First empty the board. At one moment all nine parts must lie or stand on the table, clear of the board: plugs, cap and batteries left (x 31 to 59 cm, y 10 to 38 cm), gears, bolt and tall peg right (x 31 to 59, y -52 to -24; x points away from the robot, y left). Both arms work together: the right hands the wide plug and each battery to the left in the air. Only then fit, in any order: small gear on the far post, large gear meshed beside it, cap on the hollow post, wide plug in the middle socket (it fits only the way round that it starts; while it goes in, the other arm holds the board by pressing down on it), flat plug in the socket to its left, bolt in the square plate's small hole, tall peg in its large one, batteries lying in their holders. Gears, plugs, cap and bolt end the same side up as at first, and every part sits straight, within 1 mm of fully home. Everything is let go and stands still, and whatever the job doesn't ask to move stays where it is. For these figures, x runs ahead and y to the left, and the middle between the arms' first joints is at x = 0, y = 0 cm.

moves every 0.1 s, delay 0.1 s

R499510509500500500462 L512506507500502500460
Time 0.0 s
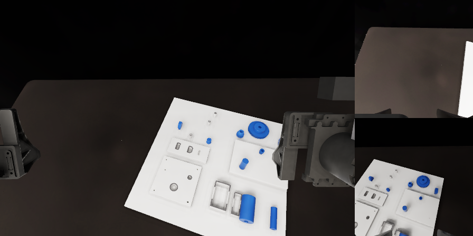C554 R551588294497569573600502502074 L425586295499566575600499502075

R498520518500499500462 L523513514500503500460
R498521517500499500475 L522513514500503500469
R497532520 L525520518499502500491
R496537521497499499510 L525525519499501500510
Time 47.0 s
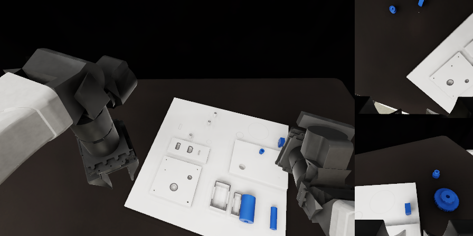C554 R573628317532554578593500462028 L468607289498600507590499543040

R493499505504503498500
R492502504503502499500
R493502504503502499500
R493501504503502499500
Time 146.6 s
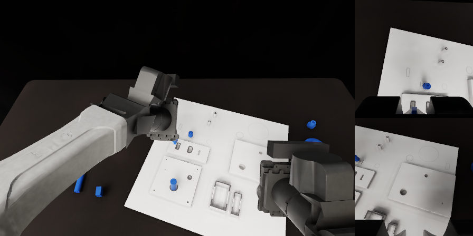C554 R550625290500575566600502498028 L496625329535577553594474476007

R536495504505508498500 L505511499
R535494506506508498500 L505511499
R537495507506508498500 L505512499
R545496506506511498500 L505513498
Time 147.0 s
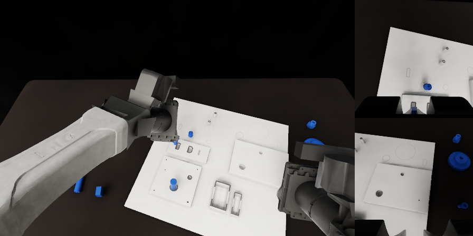C554 R562626289508576565599502486028 L496627329535577554593473476007

R538496508506509497500 L505513498
R533497509505507497500 L505511498
R529497510505506497500 L505508498
R530496511506506497500 L505507498
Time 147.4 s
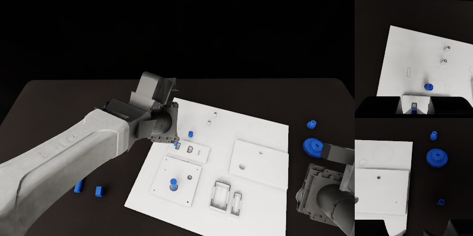C554 R572627287515576563597502475028 L496628329535577554593473476007

R531493512507506496500 L504507498
R527490514507504496500 L504506497
R519489515507502496500 L503503498
R518488516508502496500
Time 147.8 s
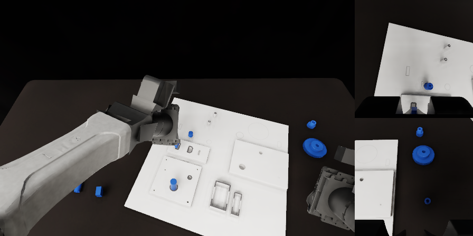C554 R579629286519577561595501468028 L497630329536577553593473476007

R517487517508502496500
R520487517508502496500
R520487516508502496500
R520486517508502496500
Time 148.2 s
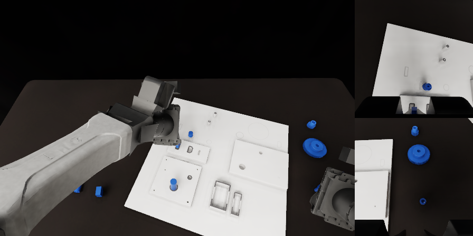C554 R581629286520578560594502466028 L497630329536576554593472476007

R520486517508502495500
R517486517508501495500
R514486517508501495500
R512486516508500495500
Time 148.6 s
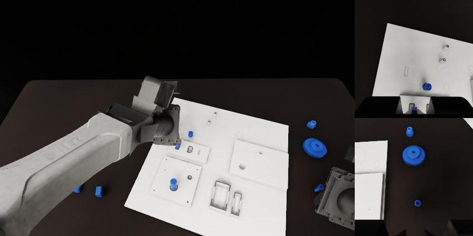C554 R583629286522577560593502464028 L497630329536576554593472476007

R512486516508500495500
R512486516508500495500
R512486516508500496500
R511487514507501496500
R508490512505500497500
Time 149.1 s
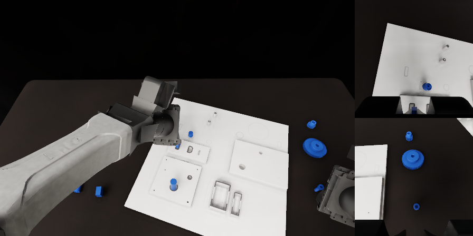C554 R585628288523575562593501464028 L497630329536576554593472476007

R504494507503500498500
R501499502
hold
R499502498
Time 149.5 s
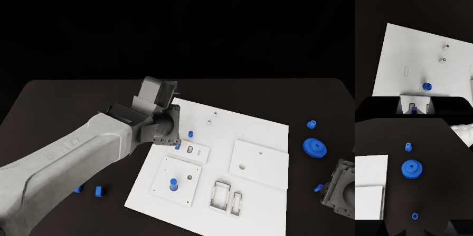C554 R587625290525572565593501464028 L497630329536576554593472476007

R499502498
R499502498
R499502498
R499502498
R499502498
R499502498
R499502498
R499502498
R499502498
R499502498
R499502498
R499501499
hold
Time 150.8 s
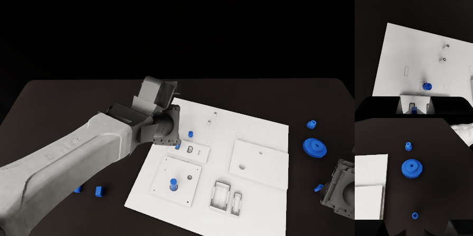C554 R587626290524572565593501464028 L497630329536576554593472476007

R503506507 L499503499
R506510514 L499506499499500501494
R507508515 L499505499
R509502519504500499500 L500504501
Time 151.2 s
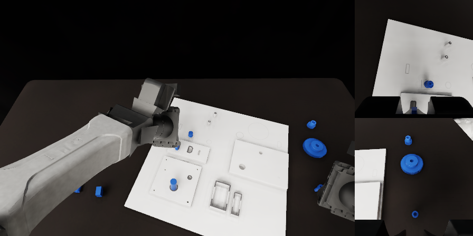C554 R586630290523576561593501464028 L497632328536577553593473477007

R510495522507501498500 L500506501500500501494
R511495524507501497500 L499507500
R510497520506501497500 L500506501
R508497516506501497500 L500505502
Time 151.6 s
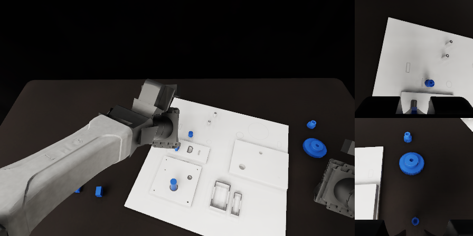C554 R588634293523576561593501464028 L497632327536578552593473477007

R507497514506500498500 L500505502
R507498512506500498500 L500505502
R506501510505500498500 L500505502
R505502507504501498500 L500505502
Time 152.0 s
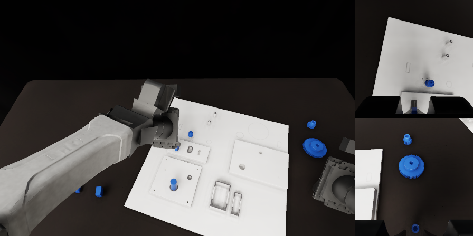C554 R589635295523575562593501464028 L497632327536578552593473477007

R504501505503501498500 L500505502
R503501503503501499500 L500505501
R502500503 L500505500
R502500502 L500505500
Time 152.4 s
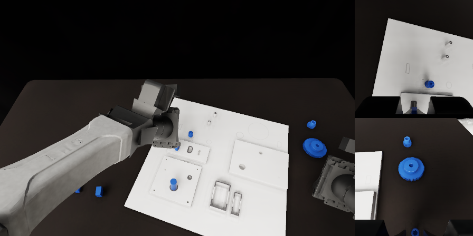C554 R589635296524574563593501464028 L497632328536577553593473477007

R502500502 L500504499
R502500502 L500504499
R501500501 L500504499
R501500501 L500504499
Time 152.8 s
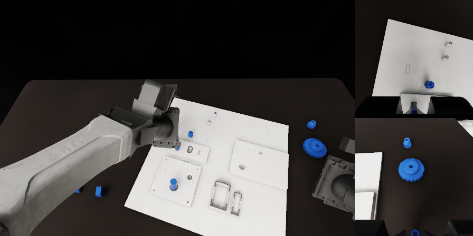C554 R589635297524573564593501464028 L497632328536577553593473476007

L500504499
L500504499
L500504499
L500504499
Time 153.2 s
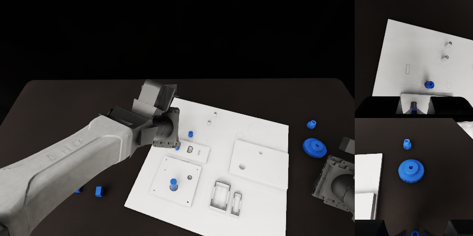C554 R589635297525572565593501464028 L497632328536577553593473476007

L495504504500498503494
L491504509502496505494
L488504511503495506494
L491503511504497508494
L492501511504498511494
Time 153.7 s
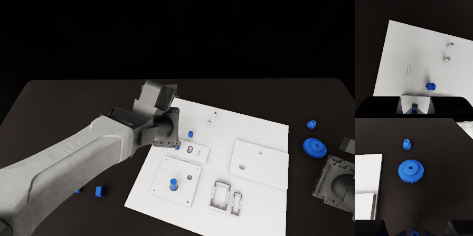C554 R589635297525572565593501464028 L497633329535577554594474477007

L494501513505499513494
L494501515506499514494
L496500513506500511494
L498500510505501508494
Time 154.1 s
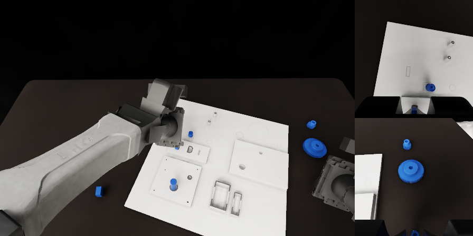C554 R589635297525572565593501464028 L498633329530578555595482474007

L499499507503501505493
L500498505502501503494
L499498506502500502493
L498498505
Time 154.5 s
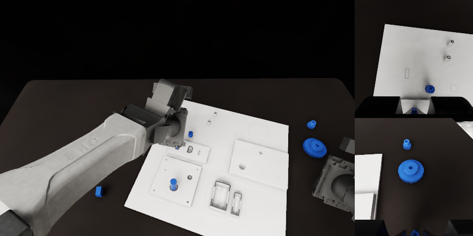C554 R589635297525572565593501464028 L498633330528579555595486472007

L498498506
L498498505
L498498505
L498498505
L499498505
L498498505
L498499503507499502493
L498500500512500503494
L497501497517500503494
L497502495517500503494
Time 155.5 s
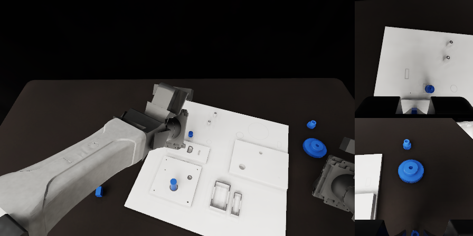C554 R589635297525572565593501464028 L498633330528575560595489470007

L497502495512500503494
L497503493511501504494
L497504491510501504494
L497504491509501503494
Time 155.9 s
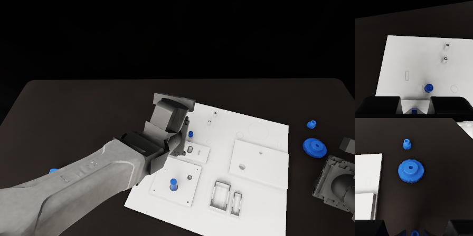C554 R589635297525572565593501464028 L498633329527565571595495469007

L497505492505501503494
L497506492
L496506492
L496506492497501501494
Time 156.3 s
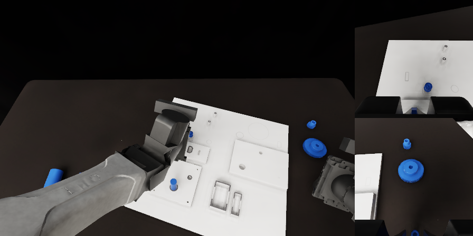C554 R589635297525572565593501464028 L498634329526559577595500468007

L497506492497501501494
L496506492497501501494
L496506492497501501494
L497506492496501501494
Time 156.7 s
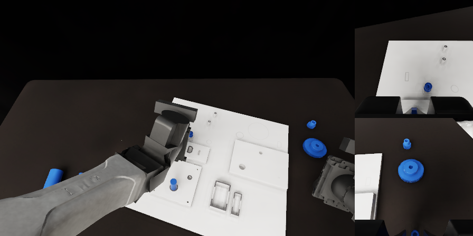C554 R589635297525572565593501464028 L498634329526558577595500468007

L496506492496501501494
L496506492496501501494
R500500500500500500472 L501495501501500498514
R501500500500500500472 L507483510506500496514
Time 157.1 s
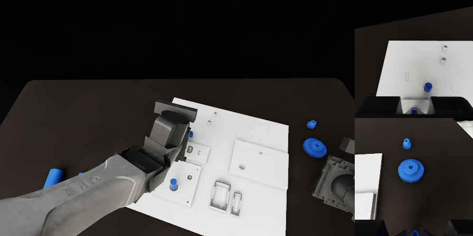C554 R589635297525572565593501464022 L498634329526558577595500468007

R501500500500500500486 L507482510506500496514
R500500500500500500491 L506480509506500496500
R500500500500500500491 L505479508506500496500
R500500500500500500491 L505479507505500496500
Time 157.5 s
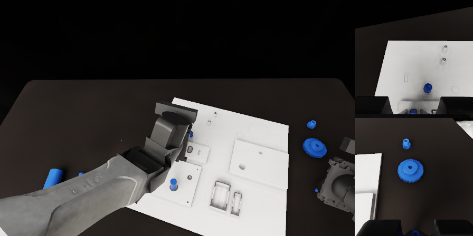C554 R590635297525572565593501463010 L499634329527557578595500468021

L505479507505500496500
R501485503501499499491 L504480506505500497500
R502470506503499499491 L504481505504500497500
R502467507503499498491 L503482505504500497500
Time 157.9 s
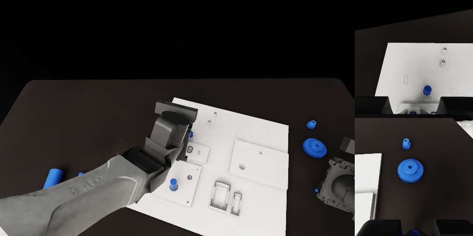C554 R589635297524573564593501463010 L499634330527556579595499468021

R502450508504499498491 L501470501503500498500
R501438506504498498491 L499457497
R495431504500492498491 L494440493501498498500
R488429502497486498491 L490427489500496499500
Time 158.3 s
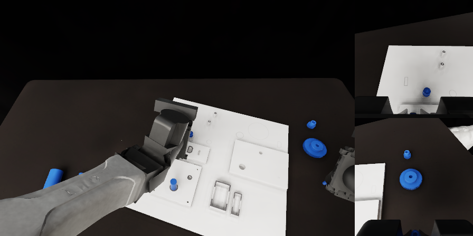C554 R590623299525572565593501464009 L499630330527555579595499468021

R473453498494483499491 L478444484499494499513
R457479494491483501491 L465470478496493500513
R445499491489482502491 L454499472493493502507
R456503492491486502491 L460518475490494504500
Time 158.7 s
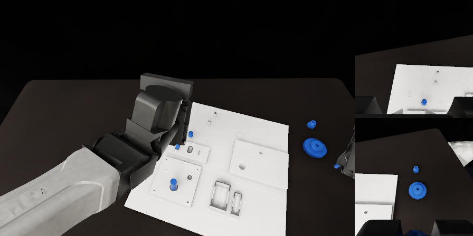C554 R585609301519573566597498475009 L496608328527548583596497471035

R462498496494488501491 L465523478490495504500
R462495500496489500491 L473516481492496503500
R457494503497488499491 L473510480494496502500
R464493505498490499491 L480504483496497501500
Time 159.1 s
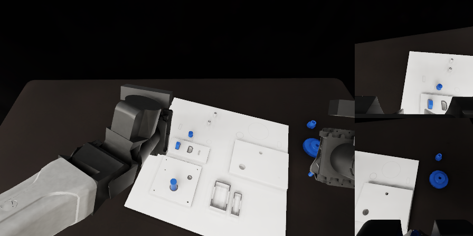C554 R572611299508580560599498489009 L485614323521555581597499476034

R466495504498491499491 L479502485496497500500
R466497504497492499491 L476504485496497500500
R460499504496491499491 L473508482495496501500
R466498504497493500491 L479507484495497500500
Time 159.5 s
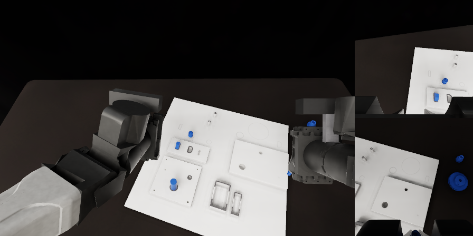C554 R560612299502582557600497500009 L480614320519556581598499478034

R467497505497493500491 L481506484496498500500
R466496505497493500491 L480506483496498500500
R459496507497491500491 L476508481495498500500
R465496505499492500491 L482505485496498500500
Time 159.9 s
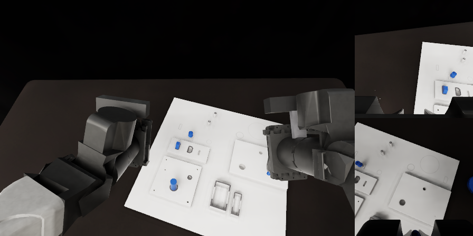C554 R548613300497585552599498510009 L474616317515557580598500481034

R466497504498492500491 L482505485496499500500
R465497505498492500491 L482506483495499500500
R458497507497491500491 L477509480495499500500
R465497505499493500491 L482507483495499500500
